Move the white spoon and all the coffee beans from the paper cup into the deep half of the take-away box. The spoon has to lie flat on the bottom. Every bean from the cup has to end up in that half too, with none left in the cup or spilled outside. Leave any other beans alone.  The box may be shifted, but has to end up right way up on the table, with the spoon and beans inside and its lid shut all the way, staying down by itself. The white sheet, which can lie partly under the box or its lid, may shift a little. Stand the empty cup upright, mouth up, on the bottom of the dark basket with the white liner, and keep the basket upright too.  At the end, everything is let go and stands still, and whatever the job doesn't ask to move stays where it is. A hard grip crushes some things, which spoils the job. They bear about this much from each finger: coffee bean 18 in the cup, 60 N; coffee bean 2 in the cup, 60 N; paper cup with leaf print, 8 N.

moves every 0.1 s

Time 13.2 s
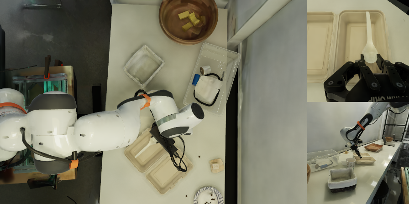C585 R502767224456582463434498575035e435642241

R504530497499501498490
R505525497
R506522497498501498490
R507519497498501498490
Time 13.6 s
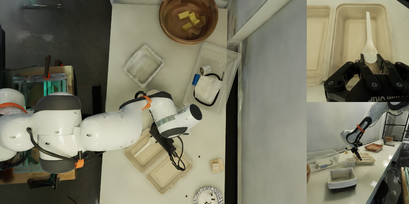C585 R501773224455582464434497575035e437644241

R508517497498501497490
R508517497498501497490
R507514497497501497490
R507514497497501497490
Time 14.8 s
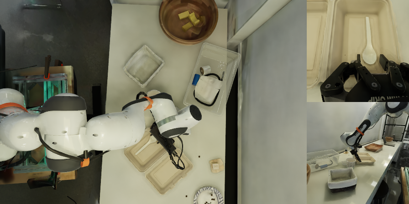C585 R503779224455582464435498576051e440649241

R504505498
R503503499
hold
hold
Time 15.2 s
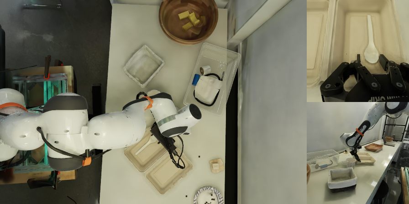C585 R503780223456581462435500576051e440649241

hold
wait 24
R499476500
R499452500
R498438503501505501500
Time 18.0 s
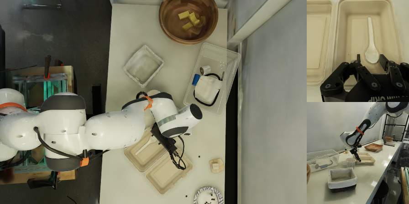C585 R504774223457582462435502576051e439647241

R495433507502510503500
R492451513504517505500
R493472516505522506500
R496490517505525506500
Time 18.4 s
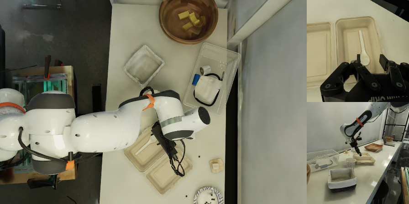C585 R502758225450581471448498585051e435641241

R498501517505527507500
R501506517505528507500
R503508518504529507500
R505508518504529507538
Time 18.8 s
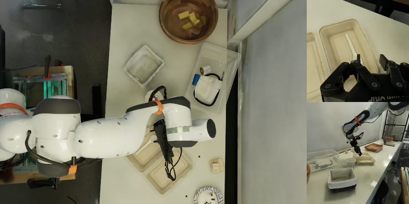C585 R500757229440579489472493596052e437644238

R505506518504529507538
R505504518504529508535
R505503518504529508526
R505503518504529508516
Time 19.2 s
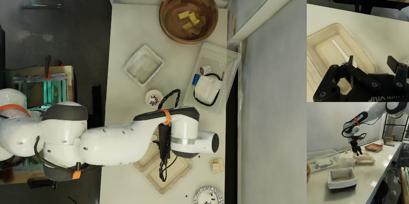C585 R499758234436576509500489599085e439649234

R505503518504528507507
R504502518505528507500
R503501518505528508500
R502500517505528508500
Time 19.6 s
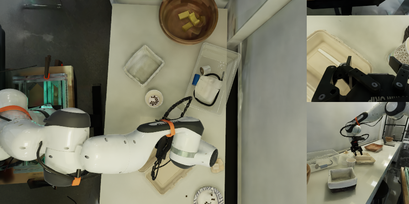C585 R500758238437572529528485595089e439651230

R501500517505528508500
R500501518504528508500
R499501518504528508500
R500501518504528507500
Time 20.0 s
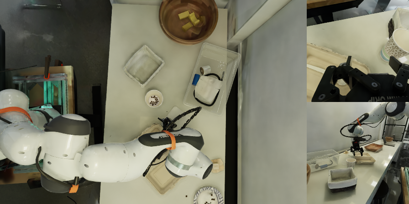C585 R500758243443566549554484583089e438651226

R499499518504528507500
R498496518503528506500
R497495517503528506500
R496493517503528506500
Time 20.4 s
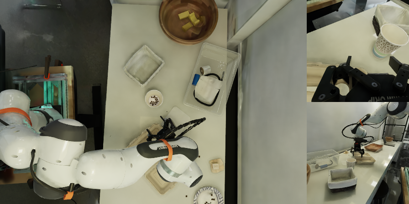C585 R500759247456561565575485565089e436648223

R496493517503528507500
R496493517503528507500
R496493517503529507500
R496493517503529506500
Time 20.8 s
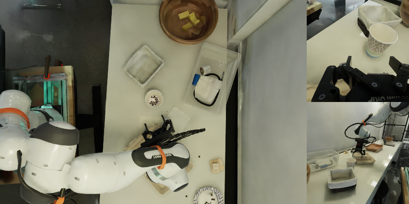C585 R500759252472557577590488541089e431642222

R496493516503528506500
R495492516503528507500
R496491516503528507500
R497491515503527506500
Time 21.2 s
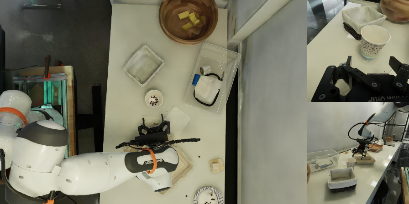C585 R500759255491554584599493515089e426636222

R498491514503525506500
R499491513503520505500
R500490513503519504500
R502490513503520504500
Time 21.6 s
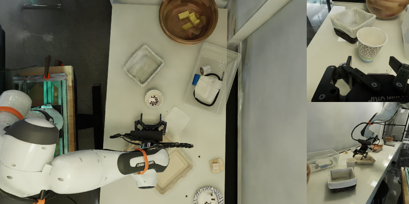C585 R498758258505552585600497496089e423631224

R503491510503515503500
R503491508503512503500
R505491506502509502500
R507491505502507501500
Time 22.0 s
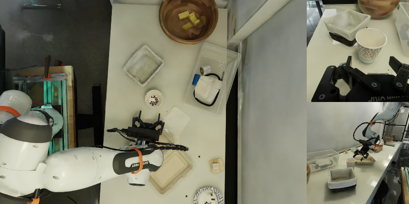C585 R497758260515551585599499483089e420628225

R508491504502505501500
R508491504502504501500
R509491503502503500500
R509491503502502500500
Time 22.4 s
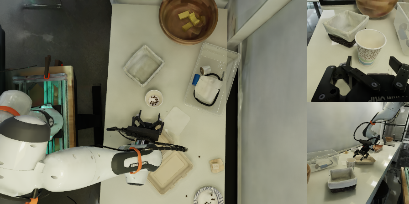C585 R498758261516551585598500481089e419627225

R507493502
R506495501
R504497501
R503499500
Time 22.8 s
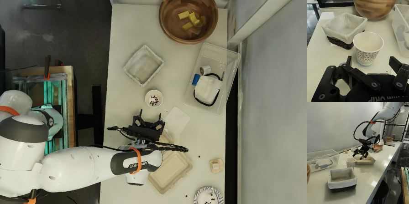C585 R499756261517550585598500480089e419627225

R502500500
R502501500
hold
hold
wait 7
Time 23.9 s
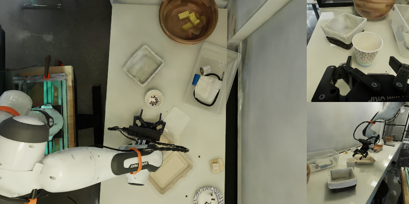C585 R499756261517550585598500480089e419627225

hold
hold
hold
hold
R502507512
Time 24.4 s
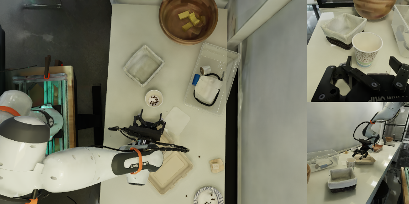C585 R499756261517550585598501480089e420628225

R504516524
R507522534
R509528537
R509528534
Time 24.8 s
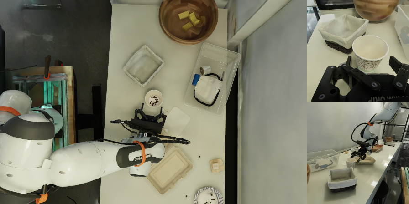C585 R500760271516548586598502480089e423630226

R508525528497501498500
R508520520497501498500
R507516514497501498500
R505512507497501498500
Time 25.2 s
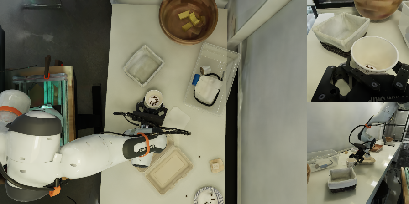C585 R502765278516548586598503480089e426633228

R504509502497501498500
R503507499497500498494
R502506498497500498494
R502505499497500498500
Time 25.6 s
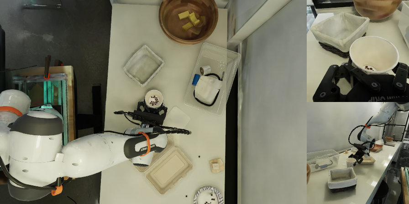C585 R503765278517548586598502480083e427634228

R501505499497500498500
R501505499497500498500
R500504500
R499502500
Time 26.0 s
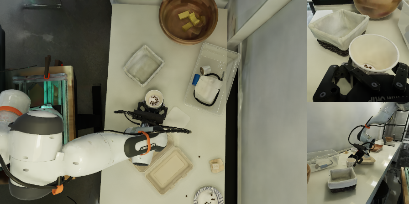C585 R503767278517550585598500480083e427634228

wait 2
R498500499
R498480499
R498460499
R497440498500501501500
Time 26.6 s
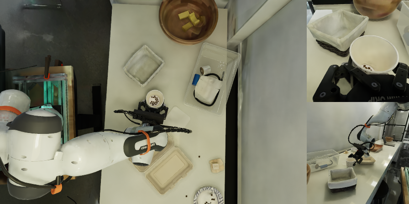C585 R504764278518550585598499480083e425632229

R495424497
R484424481502504509500
R473431465504507516500
R466451454505509520500
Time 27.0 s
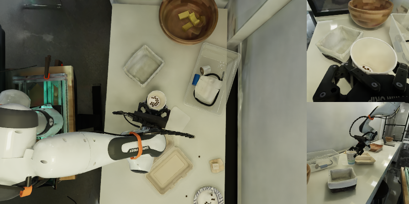C585 R504745273520550584597505474083e415623231

R465467449506509521500
R467479454506508520500
R469487458506508520500
R470490459506508520500
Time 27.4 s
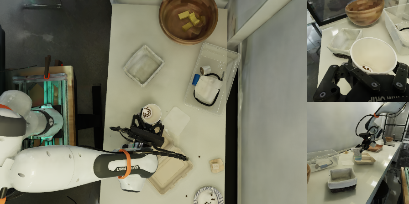C585 R498740258520549585591523465083e409619229

R472490463505507519500
R473491461505508519500
R473492460505508520500
R474493461505508519500
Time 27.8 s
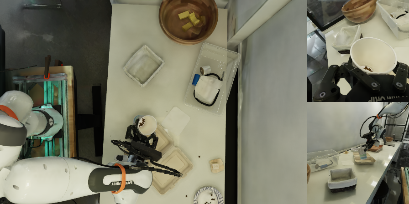C585 R492741246520549585582539458083e407619226

R474499461505508519500
R476504461506507519500
R477508464506507518500
R483507473505504514500
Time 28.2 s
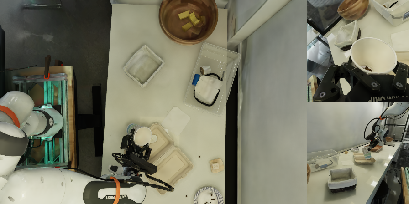C585 R486743235521549585571552452083e406619222

R486510477505503512500
R489510481504502511500
R490510483504501511500
R491508485504501510500
